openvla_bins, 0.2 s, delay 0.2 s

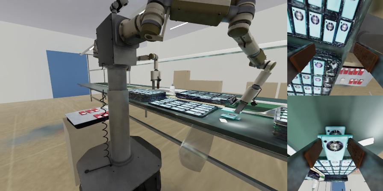R 630 99 732, -21 88 43, -78 12 -62, 54. L 125 -80 1133, 1 99 17, -59 14 -79, 84. Camera 283, 0 -98 -18

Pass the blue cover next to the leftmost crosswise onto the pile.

128 143 130 128 128 128 130 128 128 128 128 128 128 254
